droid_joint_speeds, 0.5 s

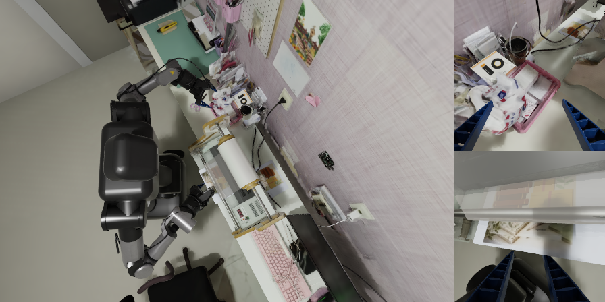R joints 4 -49 17 -143 132 -65 108, 262 -95 155, 34 55 -76, 54 -78 -33, 42. L joints 19 37 40 -116 -97 -71 -48, 330 413 217, 72 -31 -62, -39 -92 0, 101. Camera 379 -209 1426, 1 24 -97, 100 -6 0

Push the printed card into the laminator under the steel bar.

[-0.23, 0.09, 0.07, 0.14, 0.00, -0.08, 0.03, 0.68, 0.00, 0.00, 0.00, 0.00, 0.00, 0.00, 0.00, 0.00]
